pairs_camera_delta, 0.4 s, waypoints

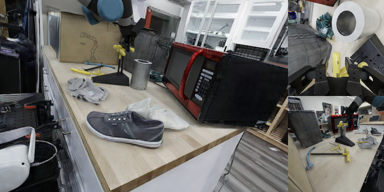R -73 -268 815, 5 44 89, -47 80 -37, 38. Camera 289, 19 -91 -37

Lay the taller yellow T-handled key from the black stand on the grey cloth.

position x=+3 y=+8 z=+16 rotation rx=+0.1 ry=+0.1 rz=-0.1 grip=+1
